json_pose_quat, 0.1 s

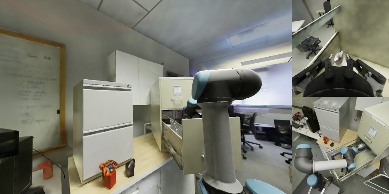R 245 -278 272, -76 5 -65, 12 99 -6, 45. Camera -33 511 543, 81 -59 3, -59 -81 -2
{"arm": {"position": [0.245, -0.278, 0.272], "rotation": [0.418, -0.065, -0.906, 0.004], "gripper": 0.045}}

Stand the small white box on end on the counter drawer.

{"arm": {"position": [0.248, -0.278, 0.266], "rotation": [0.416, -0.060, -0.908, 0.000]}}
